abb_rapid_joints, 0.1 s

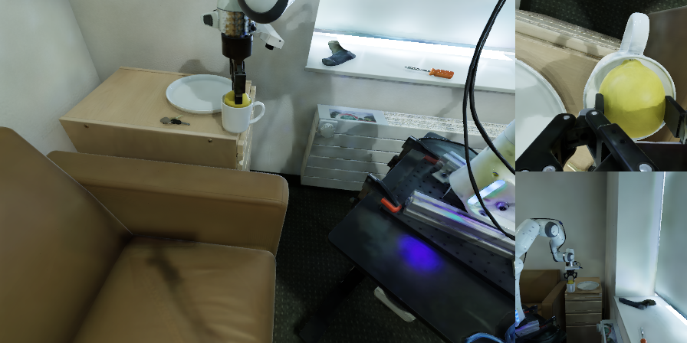R joints 2 36 18 -106 -16 138 -30, 601 208 150, -2 0 -100, -84 54 2, 58. Camera 106 624 519, 47 -50 -72, -68 -73 6
MoveAbsJ [2.0,35.6,18.0,-106.2,-15.7,138.4,-29.6], vmax, fine, tool0;
g_MoveTo 58.3;

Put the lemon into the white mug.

MoveAbsJ [2.8,35.6,17.2,-106.5,-16.3,139.6,-27.9], vmax, fine, tool0;
g_MoveTo 18.6;
